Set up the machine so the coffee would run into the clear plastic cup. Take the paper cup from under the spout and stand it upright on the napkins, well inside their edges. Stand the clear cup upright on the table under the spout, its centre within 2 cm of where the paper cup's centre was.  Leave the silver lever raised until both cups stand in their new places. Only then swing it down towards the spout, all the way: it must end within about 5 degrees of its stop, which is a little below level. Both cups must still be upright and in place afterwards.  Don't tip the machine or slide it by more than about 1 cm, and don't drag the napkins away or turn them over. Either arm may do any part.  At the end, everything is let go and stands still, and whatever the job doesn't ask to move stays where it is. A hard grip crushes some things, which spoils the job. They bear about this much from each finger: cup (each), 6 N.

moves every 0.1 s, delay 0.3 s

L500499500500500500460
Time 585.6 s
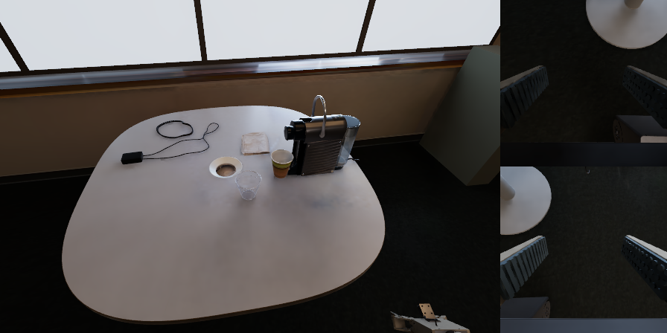C541 R613702309506585552600494498077e616633203 L390724289499588548600500501077e385632189 E500540

L500497500500500500460
L500498500500500500460
L500499500500500500477
L500500500500500500491
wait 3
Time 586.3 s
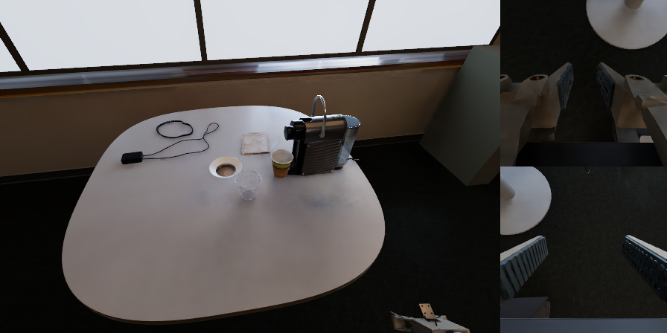C541 R613702309506585552600494498077e616633203 L390723289499588548600500502027e385632189 E500540

hold
L497499500e496500500
L489496502e486498500
L479493504501501499500e473496501
L472488507502501498500e461492502
L466483509501502498500e451487505
L465477511501503497500e445482509
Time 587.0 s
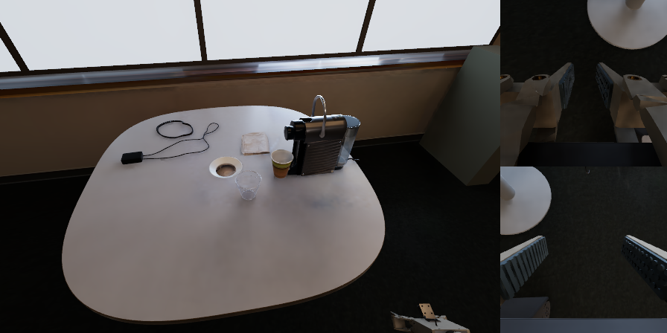C541 R613702309506585552600494498077e616633203 L387722289500588548600500501026e380631190 E500540

L467471514501504497500e442476512
L472468514500504497500e442470517
L478465513499505497500e444464520
L485464511498506496500e449460523
L492465509497506496500e455458525
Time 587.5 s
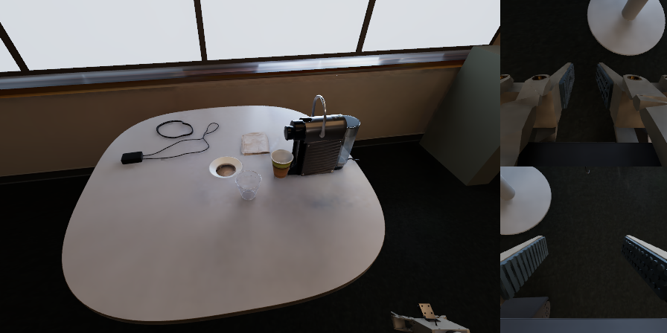C541 R613702309506585552600494498077e616633203 L370710295507586550600493496026e353622195 E500540

L497467506497506497500e463459525
L501472502496506498500e471462523
L503478500496505498500e479467521
L503483500497503499500e486475515
L502490499498502500500e493486509
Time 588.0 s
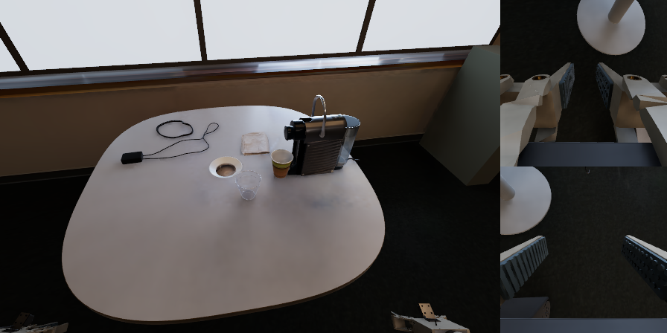C541 R613702309506585552600494498077e616633203 L366692300519588544598486486026e330602207 E500540

L501497499e497495503
hold
hold
hold
hold
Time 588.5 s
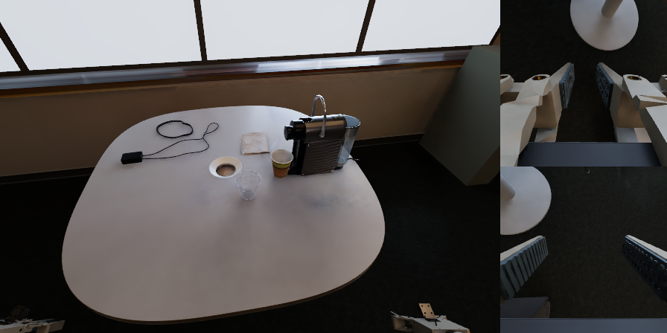C541 R613702309506585552600494498077e616633203 L367686299522589539597484482026e324592213 E500540

L497498501e499497501
L488492505500498501500e496490504
L478484511500496503500e492481508
L471476517501496504500e490472512
L470467523502496505500e490465516
L473459528502496505500e492459522
L482452533503497504500e495455526
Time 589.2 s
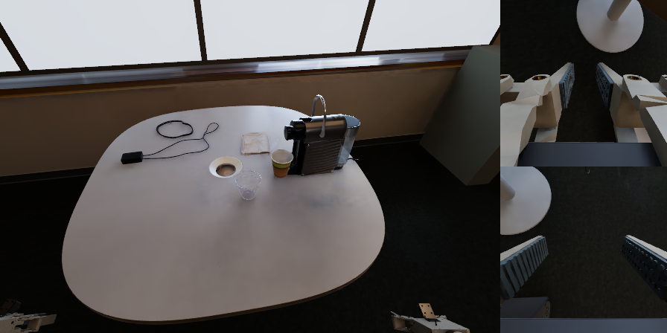C541 R613702309506585552600494498077e616633203 L360681303518590541598486486026e322585216 E500540

L495448537503498504500e499454530
L511447539503500503500e505454535
L527449538504502500500e510458535
L543453534503504499500e514460537
L554456529503506498500e519464536
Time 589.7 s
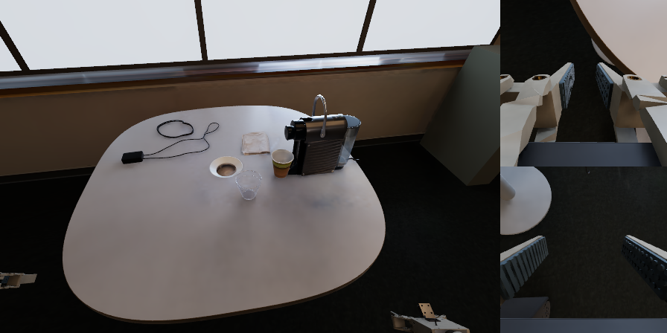C541 R613702309506585552600494498077e616633203 L353653323509588547600494492026e320561231 E500540

L564465520501507496500e522469535
L566472512500507496500e524475532
L563479505499507496500e523481528
L554486500498506496500e520486523
L542491498499504497500e516490517
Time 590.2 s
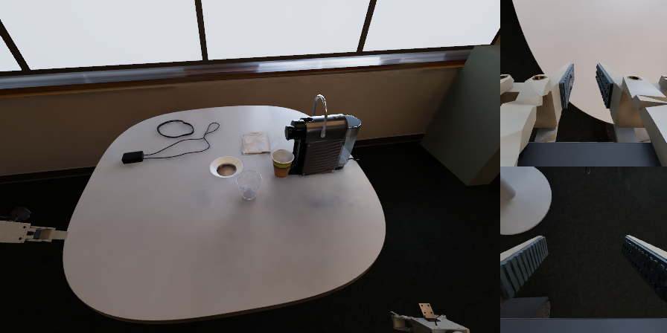C541 R613702309506585552600494498077e616633203 L379633335517586549598490483026e328544248 E500540

L525495497499503499500e509495510
L509499498e503499504
hold
hold
hold
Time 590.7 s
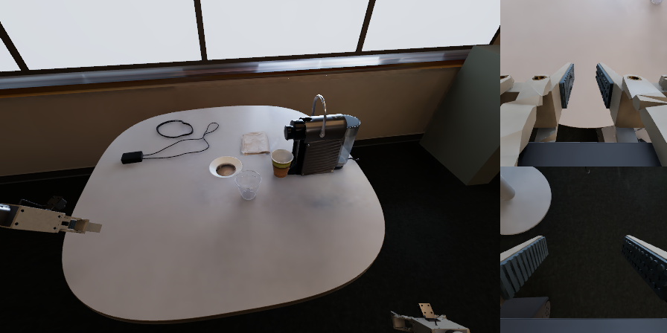C541 R613702309506585552600494498077e616633203 L401627335525586545596485475026e337537257 E500540

hold
B505500494
B510500488
B515500483
B518500482
B520500479
B520500479
B520500479
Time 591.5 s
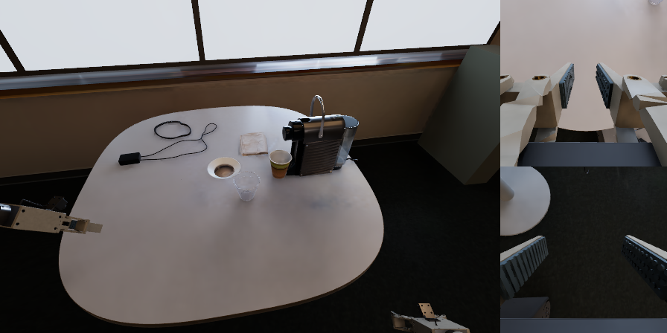C540 R618698312506585552600494497077e620630206 L406623339526586545595485474026e341534262 E500540

B520499479
B519499479
B519499479
B519499479
B520499479
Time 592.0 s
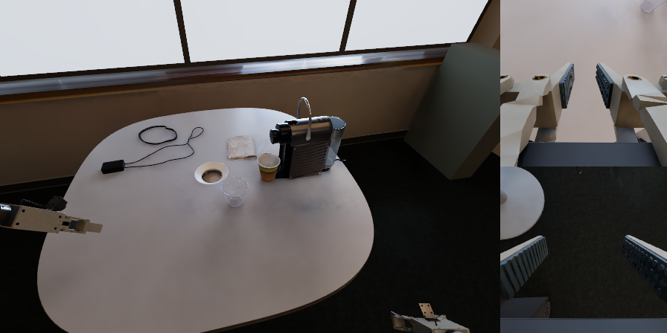C541 R614700312506585552600494497077e616632206 L402626339526586545595485474026e337536262 E500540

B520499479
B520499478
B520498478
B520498478
B520498479
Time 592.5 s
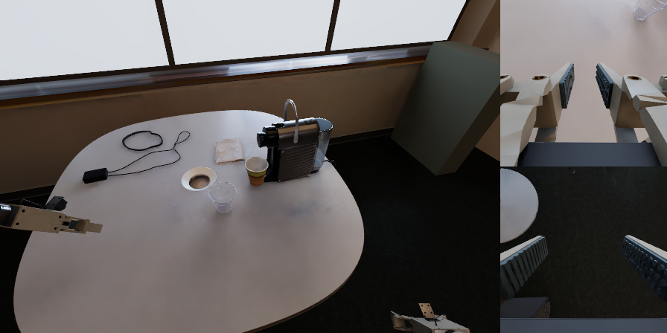C541 R616701310507585552600494497077e617633204 L403627339526586545595485474026e338537262 E500540

B520499479
B519499479
B519499479
B519499479
B519499479
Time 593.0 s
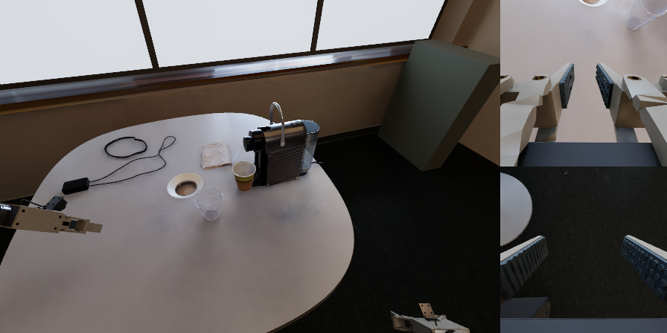C541 R613698313506585552600494498077e615630207 L400624339525586545596485475026e336534261 E500540

B520499479
B520499479
B520499478
B520499479
B520498478
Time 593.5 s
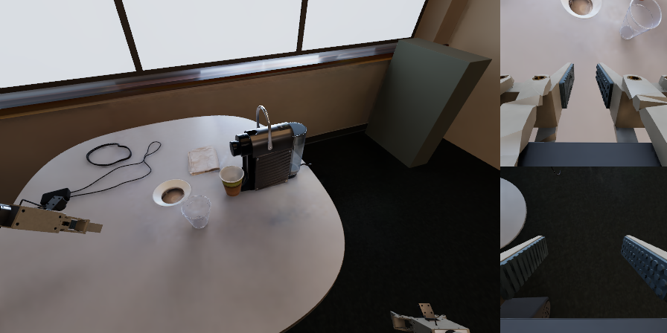C541 R612703317506585552600494498077e615635212 L400628344526586545596485475026e336539267 E500540

B520498479
B520498479
B520499479
B520499479
B520499478
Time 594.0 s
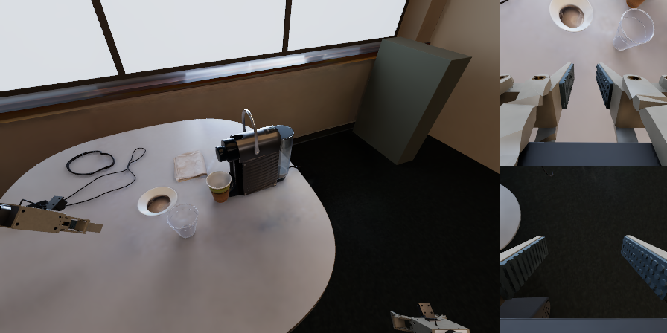C541 R616701312505585552600494499077e619633207 L403626337525586545596485476026e339537259 E500540

B520499478
B519499478
B519499479
B519499479
B520499479
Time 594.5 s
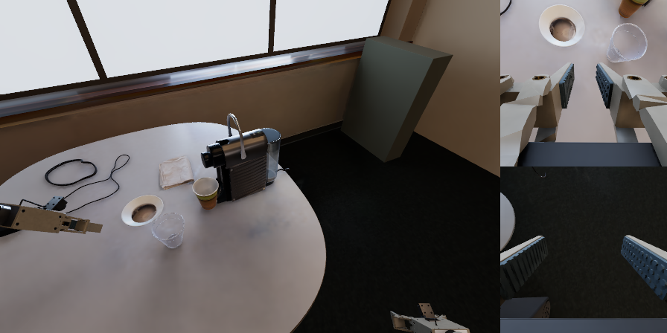C541 R614704310506585552600494498077e617636204 L402629337526586545596485475026e338540259 E500540

B520499479
B520499479
B520499479
B520499479
B520499479
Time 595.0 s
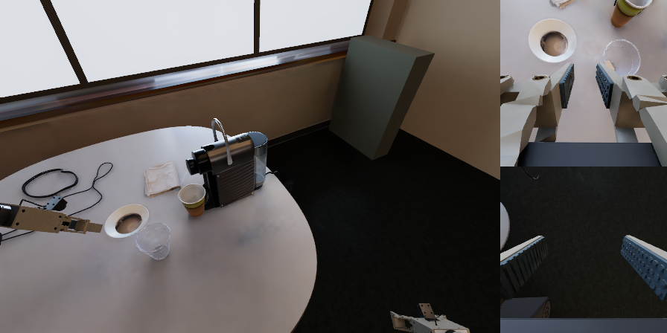C541 R615702311506585552600494498077e618634205 L402627337525586545596485475026e338538259 E500540

B520499478
B520499478
B520499478
B520499479
B520499479
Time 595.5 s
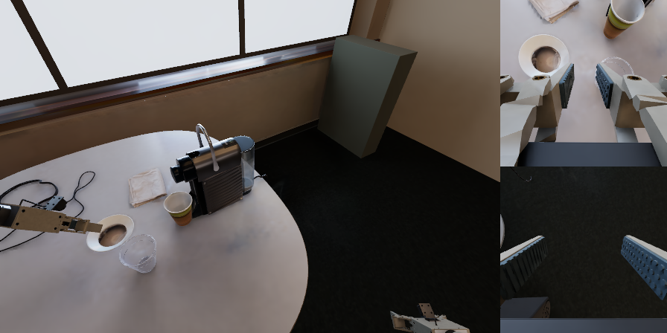C541 R617704315505585552600494499077e621636209 L404629339525586545596485476026e341540261 E500540

B520499479
B520499479
B520499479
B520499479
B520499479
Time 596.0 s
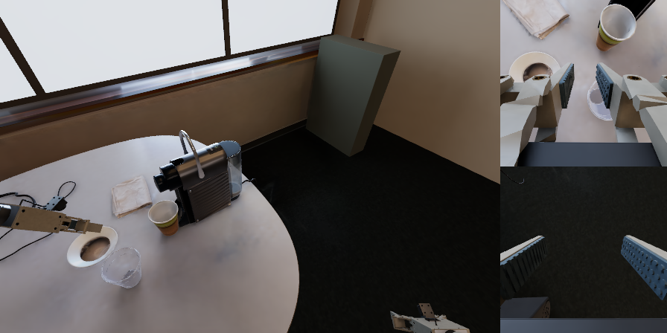C541 R614703309506585552600494497077e616635203 L402628337526586545595485474026e337539260 E500540

B520499479
B515499484
B510500490
B505500494
hold
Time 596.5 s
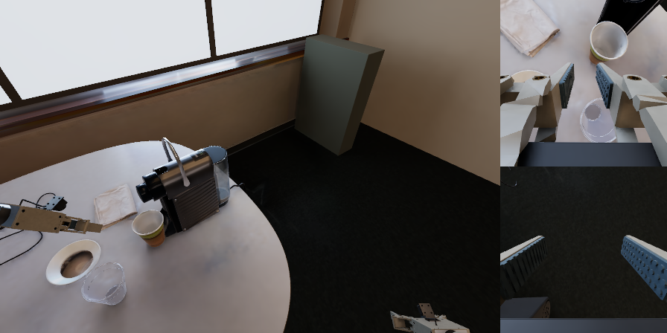C541 R616701311506585552600494498077e619633205 L403626337525586545596485475026e339537259 E500540

hold
hold
hold
hold
E691523
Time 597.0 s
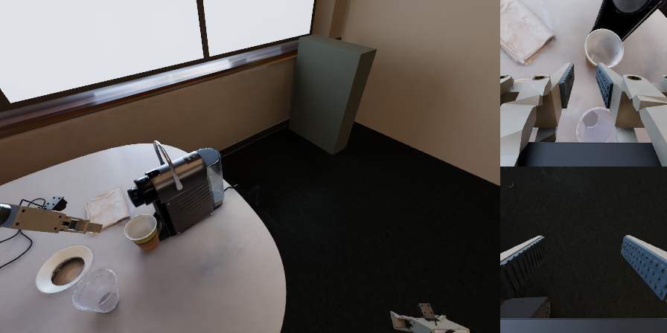C541 R617703309506585552600494497077e619634203 L405628337526586545595485474026e340539260 E502541

E691523
E649510
E579501
E521500
hold
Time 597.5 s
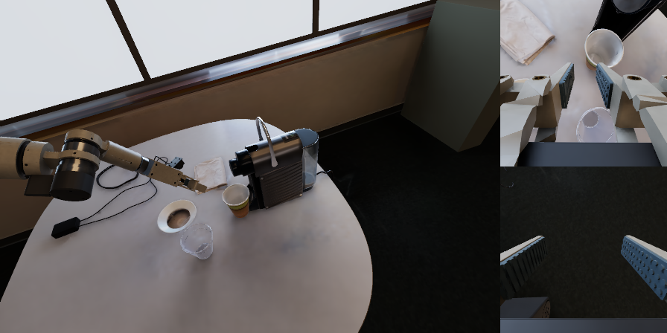C543 R634706264524585547593494463077e599637164 L445631363540586533581485443026e357542313 E524545

hold
L508509504499501500500e511500503
L525527513499503500500e538498508
L538539520500505500500e558500509
L532531517501505501500e550504506
L514514507e523503502
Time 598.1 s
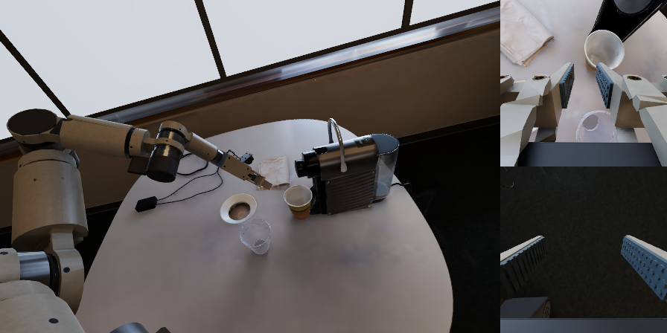C539 R637701231535585539580494440077e578633143 L483629378548585520562484423026e386537351 E538545

L503503501
hold
hold
hold
hold
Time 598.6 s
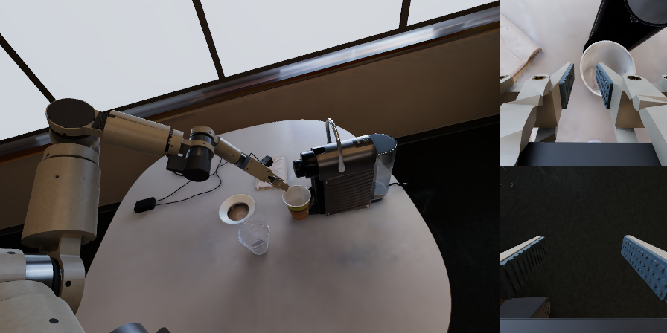C539 R637702230535585539580494440077e577634143 L493640383548586519558485420026e402539353 E538545

L501506501
L502512502500499499500
L502511501
L502511501
L504512502
L505513502
L506514501
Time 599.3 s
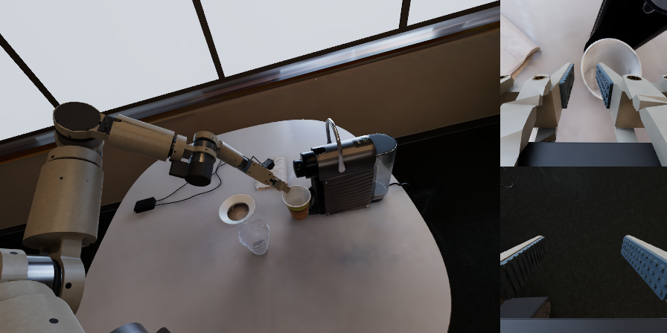C539 R637702231535585539580494440077e577634143 L494644383549585519559484421026e403541353 E538545

L506513501
L504510501
L502505500500500500482
L500501500500500500482
L500500500500500500489
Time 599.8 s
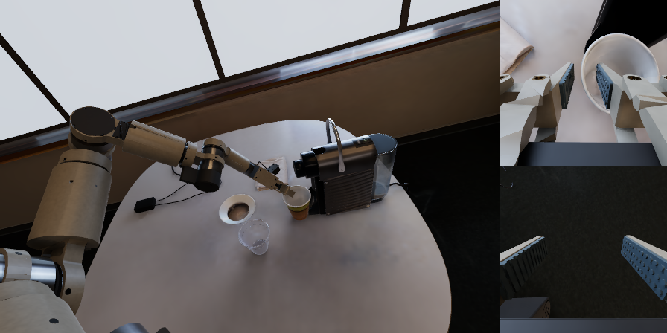C539 R637702230535585539580494440077e577634143 L496650384549585519559484421026e407545354 E538545

hold
hold
hold
L498495500
L496489501
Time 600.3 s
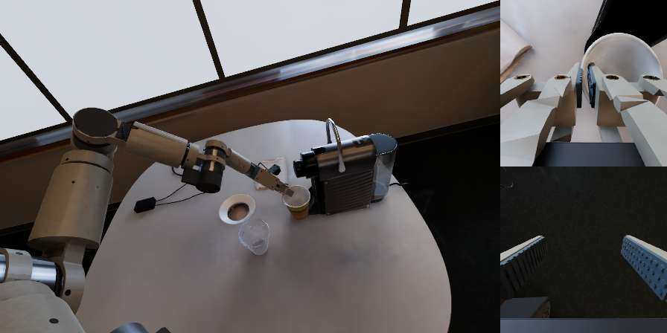C539 R637702231535585539580494440077e577634143 L497651385549585519559484421006e407546354 E538545

L497492501
L496492501
L494489501
L494488501
L494488501
L494488501
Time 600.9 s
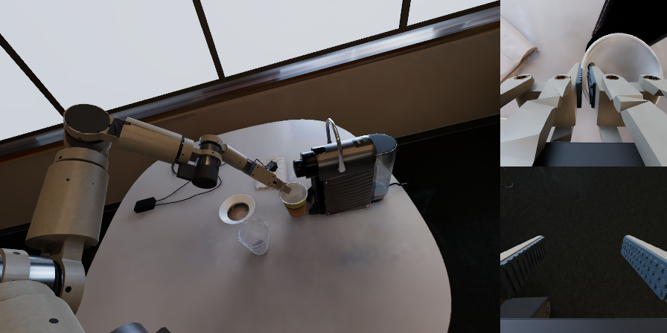C539 R637702231535585539580494440077e577634143 L495647385549585519559484421006e405543354 E538545

L494488501
L496491501
L499497501
hold
hold
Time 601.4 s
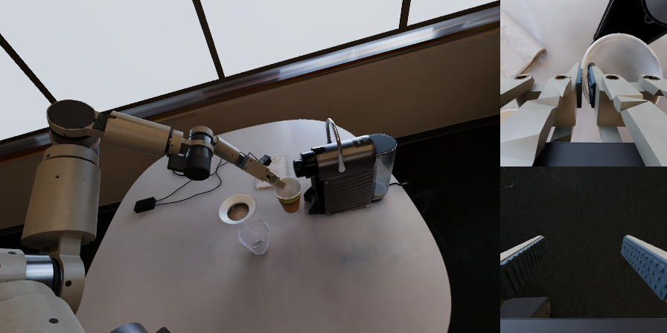C539 R637702231535585539580494440077e577634143 L491640385549585519559484421006e401539353 E538545

hold
L499501505500499501500e502500500
L494503519500493502500e505501500
L489505536500487502500e509503501
L483505550500482503500e512505501
L479504557501478503500e516506501
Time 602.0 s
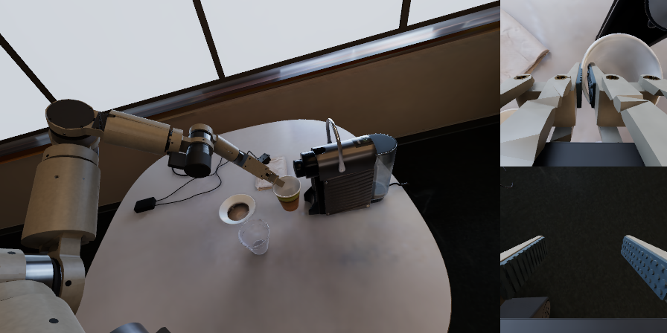C539 R637702231535585539580494440077e577634143 L491640388547586520561485422006e401539353 E538545

L478501558501477501500e517507501
L477498556500477500500e518508500
L479495551501477499500e519509500
L483494543501479498500e517509500
L486494534500483498500e515509499
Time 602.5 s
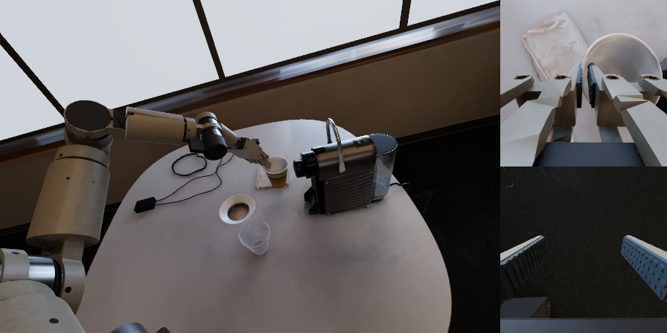C539 R637701231535585539580494440077e578633143 L480640420532587538588487455006e410541354 E538545

L490494524501488498500e511506499
L495496513501493499500e506503500
L498498504e502502500
hold
hold
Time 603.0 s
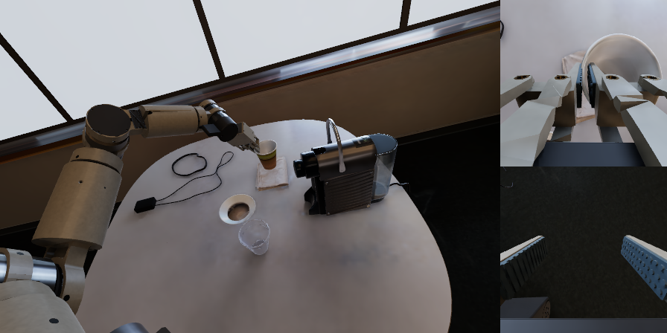C539 R637701231535585539580494440077e578633143 L474637436523586546597485480006e417544354 E538545

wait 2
L500507500
L500513501
L500514500
L501514500500500499500
L500515500
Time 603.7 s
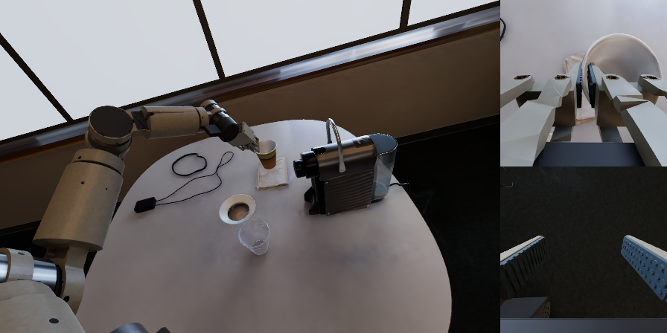C539 R637701231535585539580494440077e578633143 L473638436522585547597485482006e418546354 E538545

L499511500
L500509500
L500509500
L500506500499500500519
L500502500499500500519
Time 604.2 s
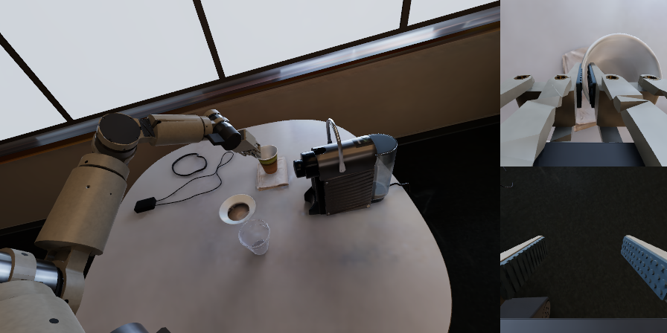C539 R637701231535585539580494440077e578633143 L473645437523585547597484482006e419550354 E538545

L500500500500500500513
hold
hold
hold
hold
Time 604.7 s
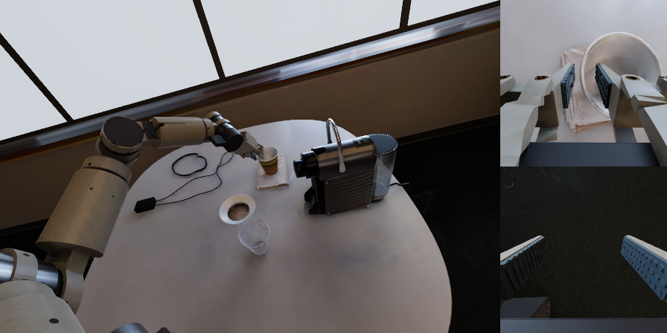C539 R637701231535585539580494440077e578633143 L474647436523586546597484482024e419551354 E538545

L499495497
L498489495
L497487496
L497487496
L497487495
L498490496
L499489498
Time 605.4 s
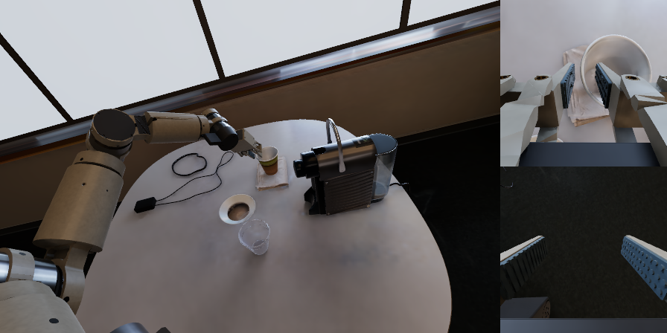C539 R637701231535585539580494440077e578633143 L473643435523586546597484482024e417547354 E538545

L499487500
L500486501
L501486500
L500486500
L500490500
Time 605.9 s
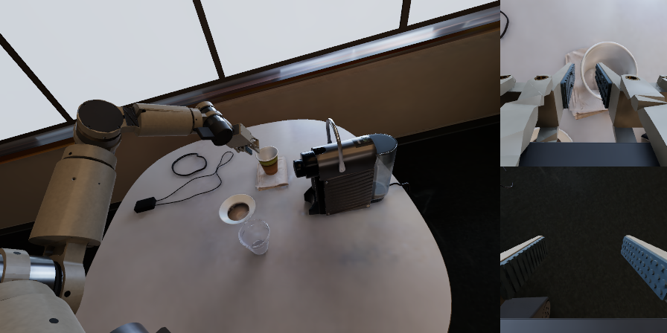C539 R637701231535585539580494440077e578633143 L472635433523586546597484482024e414541353 E538545

L501496500
hold
hold
hold
L498501498500501501500e499499500
